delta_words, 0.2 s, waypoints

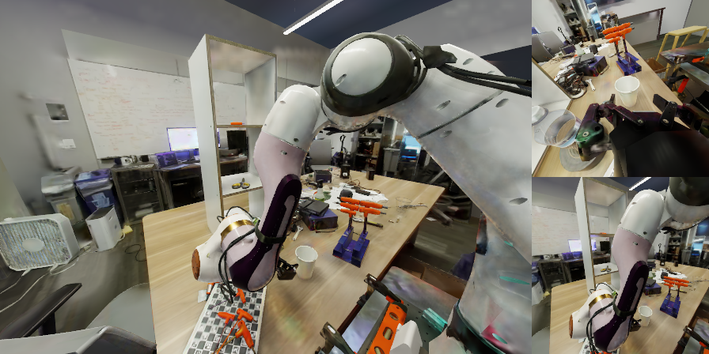R 84 452 502, 74 41 54, 51 19 -84, 81. Camera 602, 0 28 96, 100 1 0

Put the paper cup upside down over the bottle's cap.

R right 30 down 70 away 10 tipnear 4 ccw 13 tipright 10 open 1
